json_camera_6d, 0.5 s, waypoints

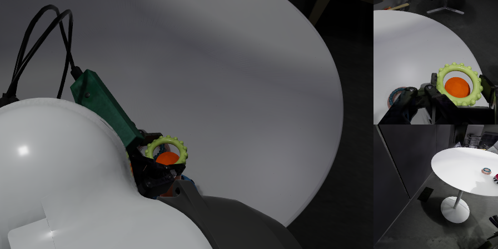R -30 45 875, 69 -3 73, 54 69 -48, 64. Camera 950, 0 -58 -81
{"arm": {"position": [-0.030, 0.045, 0.875], "rotation": [0.484, -0.727, -0.488, 0.544, 0.686, -0.483], "gripper": 0.064}}

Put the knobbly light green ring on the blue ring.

{"arm": {"position": [-0.029, 0.083, 0.936], "rotation": [0.485, -0.728, -0.484, 0.541, 0.685, -0.488], "gripper": 0.024}}
